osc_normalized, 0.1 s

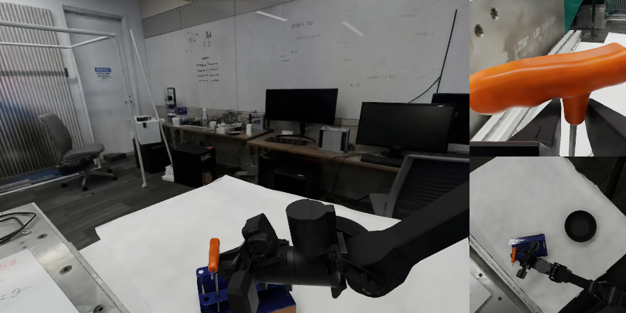R 526 329 156, 84 50 -22, 50 -86 -8, 11. Camera 250 522 475, 71 -63 -32, -67 -74 -3

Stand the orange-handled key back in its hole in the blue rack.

[0.000, 0.001, -0.015, 0.000, 0.000, 0.000, 1.00]
